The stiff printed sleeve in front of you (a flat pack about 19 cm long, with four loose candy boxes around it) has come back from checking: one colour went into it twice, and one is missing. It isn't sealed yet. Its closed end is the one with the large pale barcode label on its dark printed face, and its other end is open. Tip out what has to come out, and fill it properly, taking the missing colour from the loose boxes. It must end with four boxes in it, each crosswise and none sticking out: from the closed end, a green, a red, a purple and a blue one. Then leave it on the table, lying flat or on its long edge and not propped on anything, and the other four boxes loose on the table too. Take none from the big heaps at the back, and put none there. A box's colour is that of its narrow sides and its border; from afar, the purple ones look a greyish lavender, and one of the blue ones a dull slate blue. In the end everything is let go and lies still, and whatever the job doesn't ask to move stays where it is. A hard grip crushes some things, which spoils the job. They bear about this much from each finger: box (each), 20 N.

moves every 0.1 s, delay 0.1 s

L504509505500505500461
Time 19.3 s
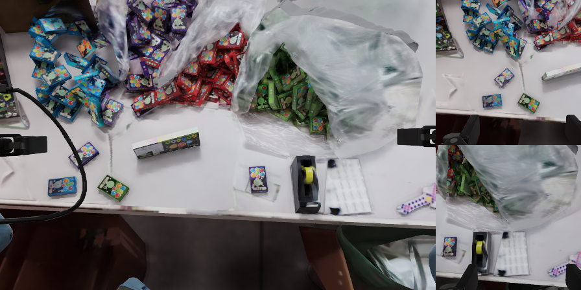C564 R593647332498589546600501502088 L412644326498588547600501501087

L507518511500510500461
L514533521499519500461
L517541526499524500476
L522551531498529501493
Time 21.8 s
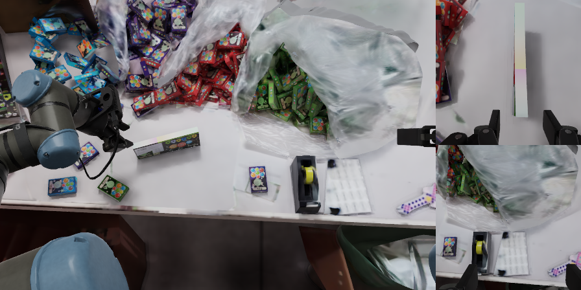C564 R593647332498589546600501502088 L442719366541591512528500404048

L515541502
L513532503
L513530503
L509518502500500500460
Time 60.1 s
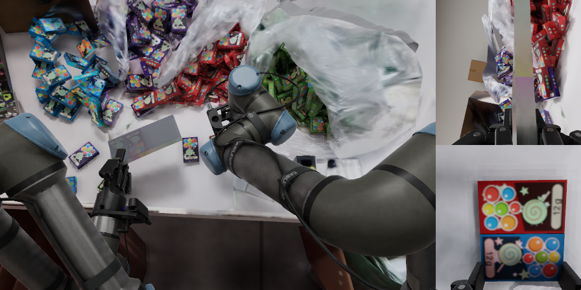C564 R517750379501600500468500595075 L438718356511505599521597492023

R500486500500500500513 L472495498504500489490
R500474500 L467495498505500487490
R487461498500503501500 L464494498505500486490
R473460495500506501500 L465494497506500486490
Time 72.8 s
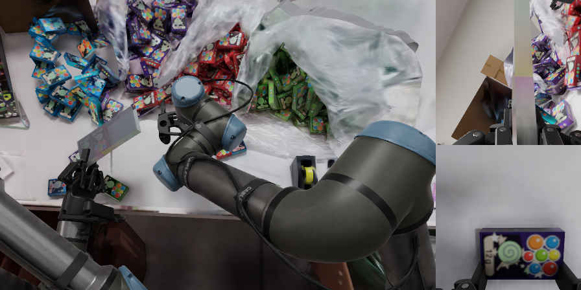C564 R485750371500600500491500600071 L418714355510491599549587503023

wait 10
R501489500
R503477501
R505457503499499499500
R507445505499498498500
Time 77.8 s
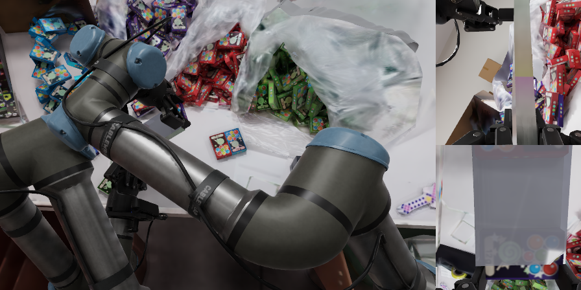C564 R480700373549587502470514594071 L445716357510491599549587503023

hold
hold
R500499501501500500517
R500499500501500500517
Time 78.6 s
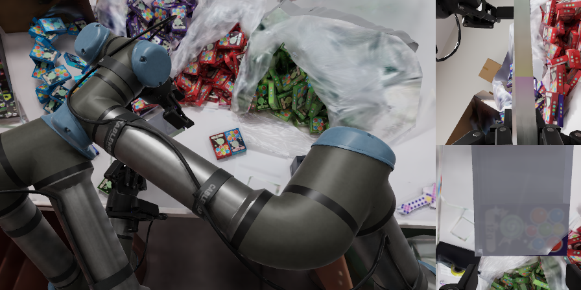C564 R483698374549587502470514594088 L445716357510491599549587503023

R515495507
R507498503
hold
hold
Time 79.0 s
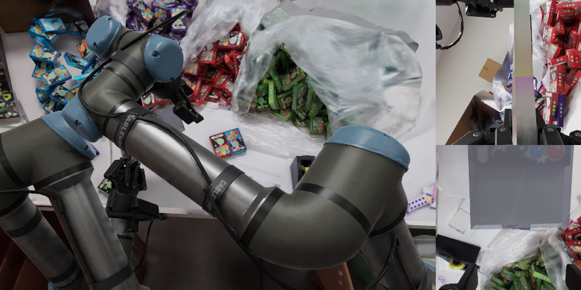C564 R488697376549587503470514594088 L445716357510491599549587503023

hold
R511504502499500504500
R521509503499500508500
R539516504499501514500
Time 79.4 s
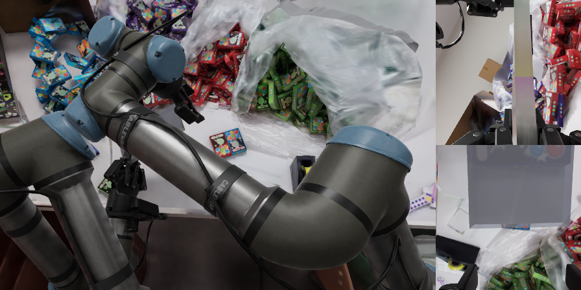C564 R490698376547588502470513594088 L445716357510491599549587503023

R547520505499501518500
R556528506499501521500
R555533506499501522500
R542544504499501519500
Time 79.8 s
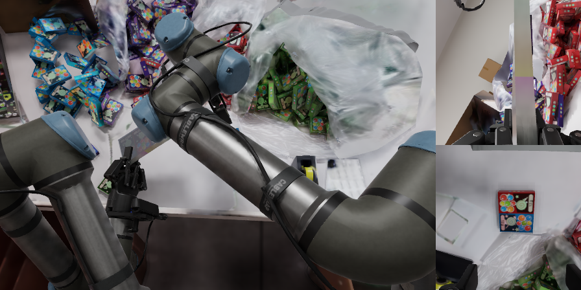C564 R507706378526597501468507595088 L445716357510491599549587503023

R527550503499501516500
R512556501499500512500
R507558501499500510500
R503550500499500507500
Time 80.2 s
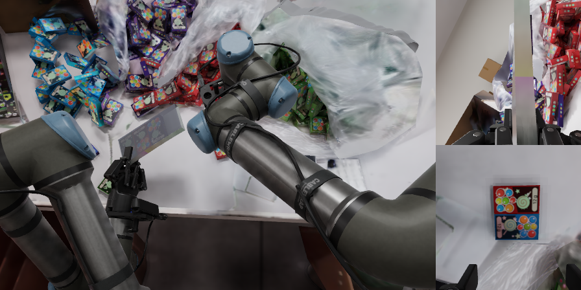C564 R516723379506600500468502595088 L445716357510491599549587503023

R502541500499501505500
R502521499
R501511499
hold
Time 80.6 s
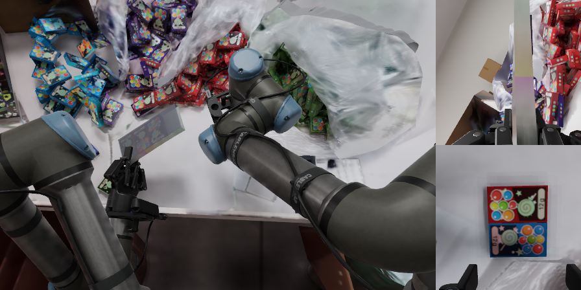C564 R517736379500600500469500595088 L445716357510491599549587503023

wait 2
R500511500
R500520500
R501527500
R501527499500499500500
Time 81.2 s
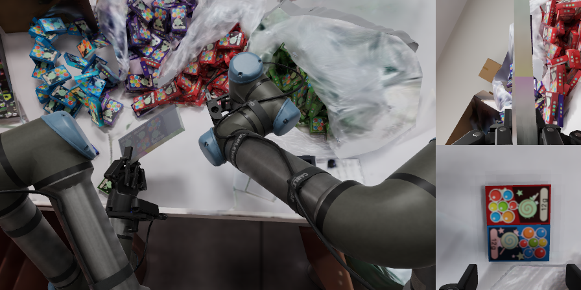C564 R517740379500600499469501595088 L445716357510491599549587503023

R501526499
R500524500
R500515500500500500485
R500507500500500500485
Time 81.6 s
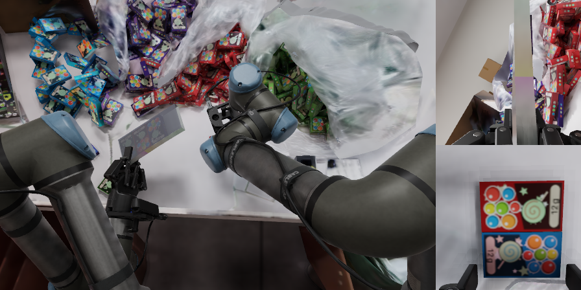C564 R517749379500600499468501595087 L445716357510491599549587503023

R500501499500500500485
hold
hold
hold
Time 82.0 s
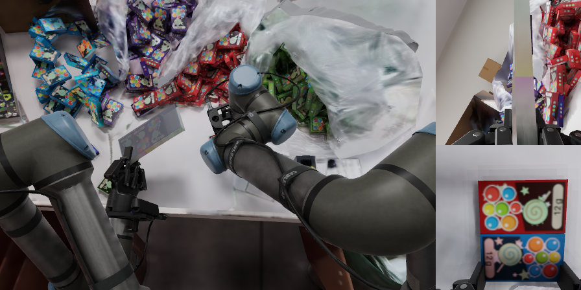C564 R517750379500600499468501595073 L445716357510491599549587503023

R500501500500500500515
R500500500500500500515
R500500500500500500515
hold
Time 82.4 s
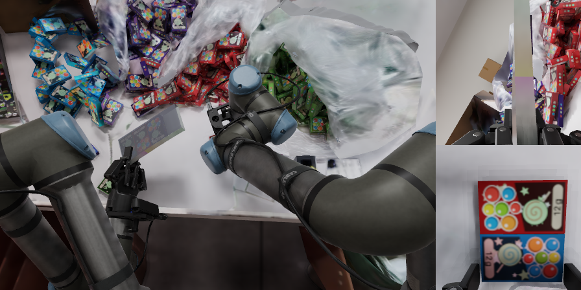C564 R517750379500600500468500595086 L445716357510491599549587503023

hold
hold
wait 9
R500500500500500500484
R500500500500500500484
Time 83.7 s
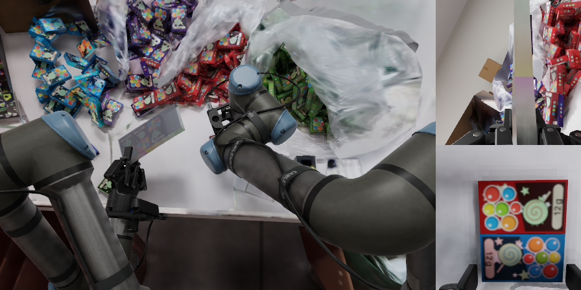C564 R517750379500600499468501595087 L445716357510491599549587503023

R500500500500500500484
hold
hold
hold
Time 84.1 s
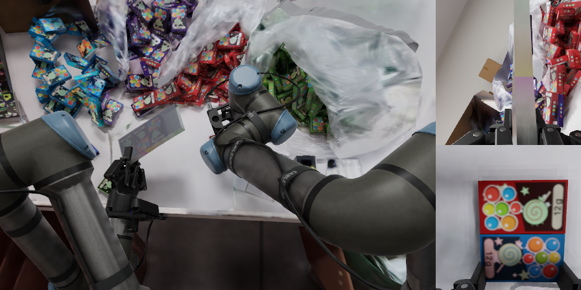C564 R517750379500600499468501595072 L445716357510491599549587503023

R500500500500500500516
R500500500500500500516
R500500500500500500516
hold
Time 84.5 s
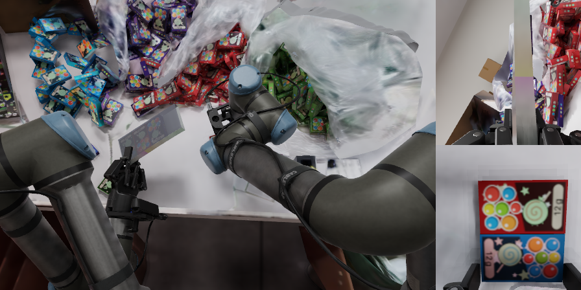C564 R517750379500600499468501595085 L445716357510491599549587503023

hold
hold
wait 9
R500500500500500500483
R500500500500500500483
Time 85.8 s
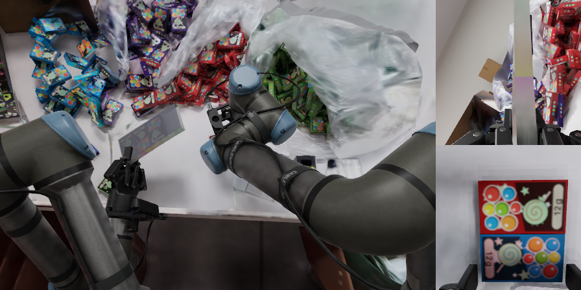C564 R517750379500600499468501595087 L445716357510491599549587503023

R500500500500500500483
hold
hold
hold
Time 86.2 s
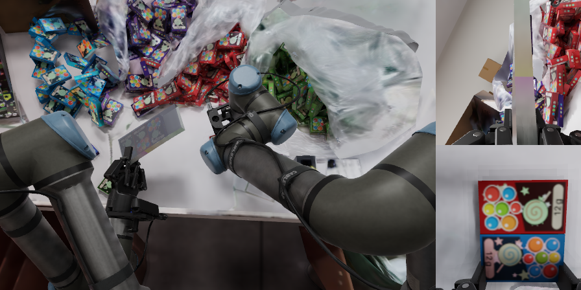C564 R517750379500600499468501595070 L445716357510491599549587503023

R500500500500500500517
R500500500500500500517
R500500500500500500517
R500500500500500500505
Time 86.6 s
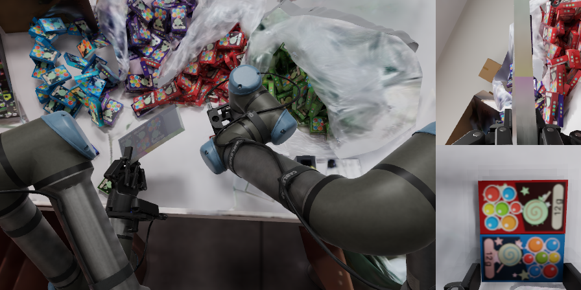C564 R517750379500600499468501595085 L445716357510491599549587503023

hold
hold
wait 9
R500500500500500500482
R500500500500500500482
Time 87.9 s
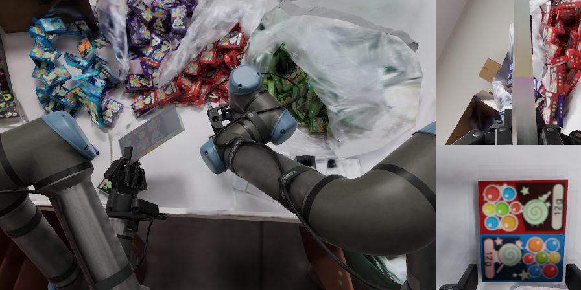C564 R517750379500600499468501595087 L445716357510491599549587503023

R500500500500500500482
hold
hold
hold
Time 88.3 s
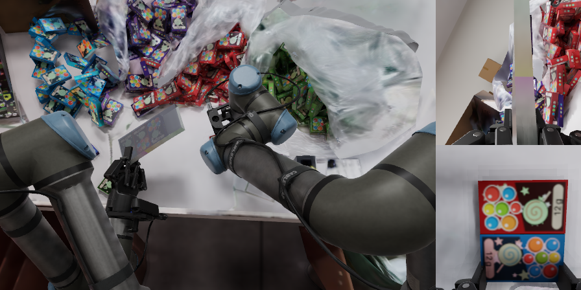C564 R517750379500600499468501595070 L445716357510491599549587503023

R500489500
R500478500
R495459501500500499500
R491448501500500498500
R480439501499500495500
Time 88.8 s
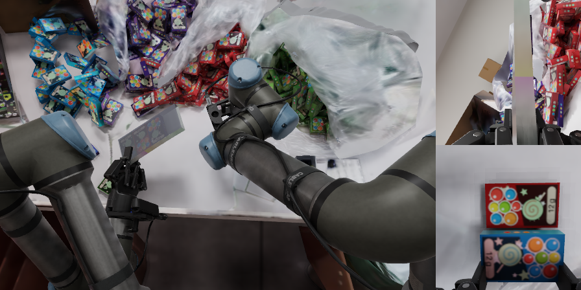C564 R517741379501600499468501595070 L445716357510491599549587503023

R474438501498500492500
R467437501498500490500
R467438501498500490500
R468442500498500490500
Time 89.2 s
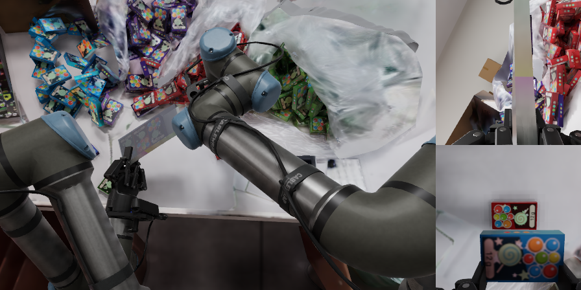C564 R507719379511599496469507595070 L445716357510491599549587503023

R469446500497500490500
R472459497498500493500
R474471495499500496500
R476485492
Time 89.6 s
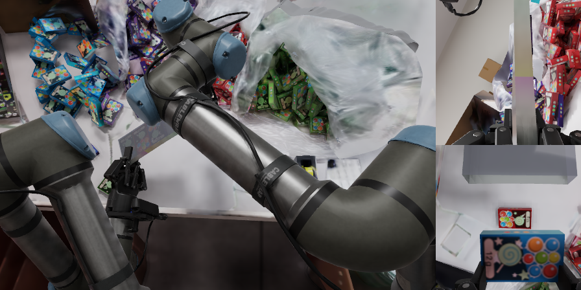C564 R496701378521597494470513594070 L445716357510491599549587503023

R475490492
R484496494
R493498497
hold
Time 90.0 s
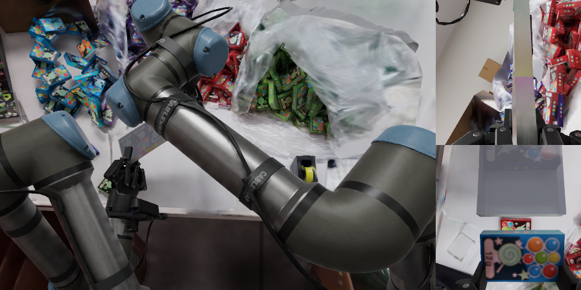C564 R489697376522597494470513594070 L445716357510491599549587503023

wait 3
R497501499
R495501499500500499500
R493502498
R493503498
R495505498
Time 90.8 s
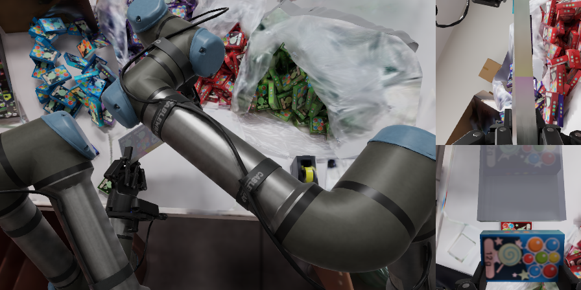C564 R488697375523597494470513594070 L445716357510491599549587503023

R495506498
R496507498
R496507498
R495504498501499495500
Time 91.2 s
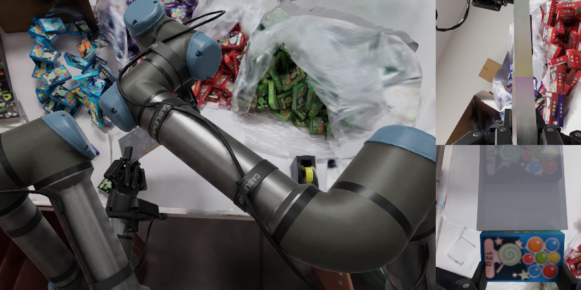C564 R486699374523597494470513594070 L445716357510491599549587503023

R494500499503499490500
R493498499504498486500
R493498499505498486500
R491500497504498487500
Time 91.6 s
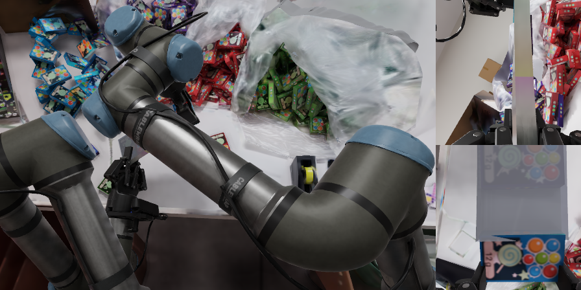C564 R484699374535594497470514594070 L445716357510491599549587503023

R490502497504498489500
R490504497502499492500
R491505497502499494500
R494504498
